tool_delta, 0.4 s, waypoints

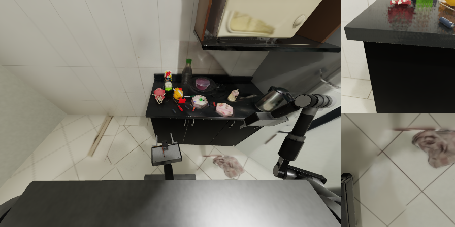R 510 538 323, -1 98 19, 100 1 0, 82. L -39 564 268, -15 19 97, 99 -1 16, 82. Base. Head 0 52. Camera 665, 0 78 63, 100 0 0

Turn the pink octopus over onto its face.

R500500500500500500500 L500500500 B519509500 E500499
